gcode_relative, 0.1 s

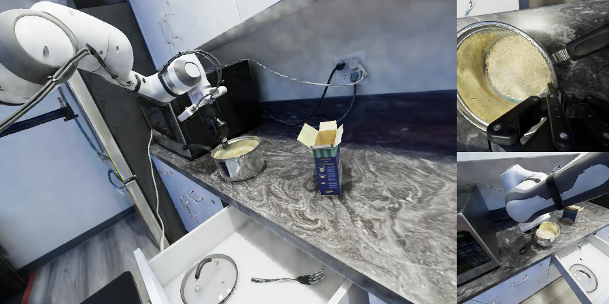R 651 298 89, -2 -23 -97, 9 97 -23, 7. Camera 270 -377 356, 46 81 -36, 77 -57 -30

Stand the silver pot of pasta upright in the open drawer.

G91 G1 X-1.1 Y0.2 Z7.6 A0.0 B0.0 C0.0 S0.5
